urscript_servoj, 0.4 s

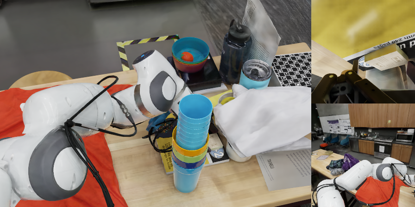R joints -25 68 -31 -63 -14 127 98, 628 471 33, 49 -40 -78, 61 79 -2, 75. Camera 284 -121 983, 18 62 -76, 96 -28 0
servoj([-0.4353, 1.1839, -0.5429, -1.0951, -0.2411, 2.2173, 1.7049])
rq_move(38)

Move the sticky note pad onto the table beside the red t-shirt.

servoj([-0.4460, 1.1974, -0.5409, -1.0883, -0.2413, 2.2521, 1.7015])
rq_move(35)
